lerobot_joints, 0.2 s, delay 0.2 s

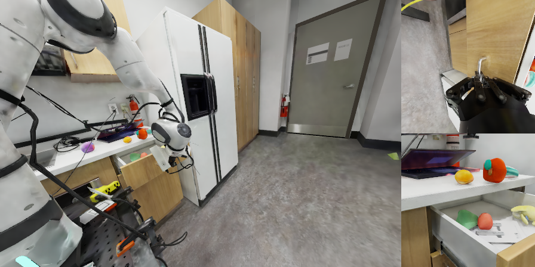R joints 13 32 -3 -132 83 133 -68, 211 -444 86, 72 3 -70, 70 3 72, 9. Camera -439 -182 449, 71 -63 -30, -69 -71 -13
{"j1.pos": 13.1, "j2.pos": 31.7, "j3.pos": -3.2, "j4.pos": -132.1, "j5.pos": 83.1, "j6.pos": 132.6, "j7.pos": -68.3, "grip.pos": 11}

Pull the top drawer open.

{"j1.pos": 9.8, "j2.pos": 31.0, "j3.pos": -6.6, "j4.pos": -133.3, "j5.pos": 78.1, "j6.pos": 129.9, "j7.pos": -69.5, "grip.pos": 33}
